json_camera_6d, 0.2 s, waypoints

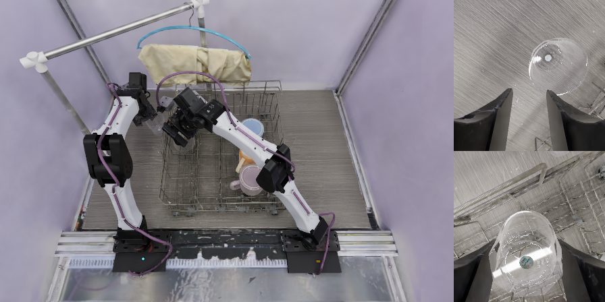R -168 -62 924, -61 12 78, 42 -79 45, 71. L -342 -130 1040, -29 5 95, 79 -55 27, 43. Camera 970, -1 -50 -87
{"right": {"position": [-0.168, -0.062, 0.924], "rotation": [-0.669, -0.607, -0.429, 0.420, -0.785, 0.455], "gripper": 0.071}, "left": {"position": [-0.342, -0.130, 1.040], "rotation": [-0.540, -0.833, -0.119, 0.789, -0.551, 0.272], "gripper": 0.043}}

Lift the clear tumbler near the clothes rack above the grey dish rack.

{"right": {"position": [-0.166, -0.059, 0.929], "rotation": [-0.673, -0.609, -0.420, 0.423, -0.783, 0.456], "gripper": 0.055}, "left": {"position": [-0.342, -0.130, 1.040], "rotation": [-0.542, -0.831, -0.120, 0.787, -0.553, 0.272], "gripper": 0.042}}
